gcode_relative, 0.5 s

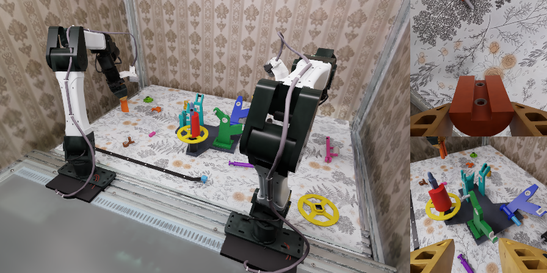R 270 -205 276, 42 79 -45, 89 -46 1, 39. L 365 415 124, 15 -13 -98, -64 -77 0, 47. Camera -405 -304 598, 76 31 -58, 38 -92 0

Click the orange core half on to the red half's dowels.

T1 G91 G1 X0.0 Y0.0 Z0.0 A0.0 B0.0 C0.0 S39.7
T2 G91 G1 X-23.3 Y-57.8 Z9.4 A-0.1 B1.0 C-4.9 S1.5
